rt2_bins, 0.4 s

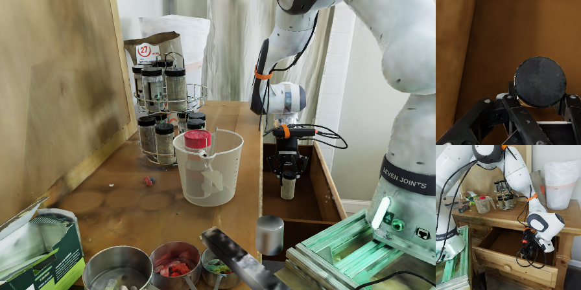R 417 -118 -194, -43 31 -85, 59 81 0, 42. Camera -244 639 348, 76 -53 -38, -58 -82 0

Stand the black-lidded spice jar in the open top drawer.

0 128 128 127 128 128 127 76
